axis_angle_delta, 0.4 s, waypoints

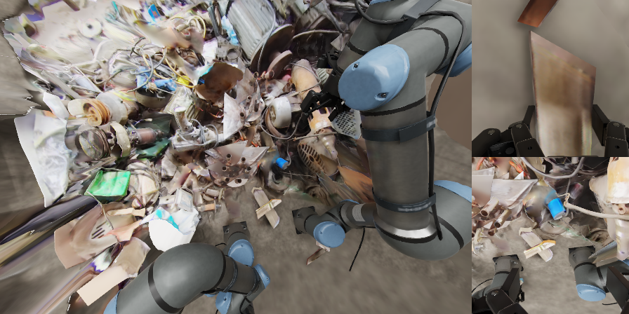R 490 -115 437, -45 6 -89, -14 -99 0, 88. L -215 235 16, 1 0 -100, 72 70 1, 59. Camera 385 222 913, 7 -10 -99, -18 -98 9

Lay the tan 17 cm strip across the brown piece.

right position: 0.0 0.0 0.0; rotation: -0.45 0.60 -0.66 0.1
left position: -0.2 -0.1 1.7; rotation: -0.45 0.89 -0.05 0.4; gripper: 1.8
